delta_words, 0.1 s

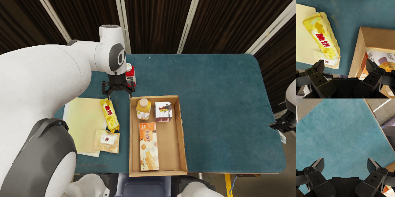R 463 549 145, 0 100 0, -59 0 -81, 85. L -130 717 275, 0 88 -48, 99 8 13, 85. Camera 870, 1 93 36, 100 -1 0

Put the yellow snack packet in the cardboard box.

R open 1 L left 38 down 19 near 37 tipaway 6 ccw 5 tipright 1 open 1
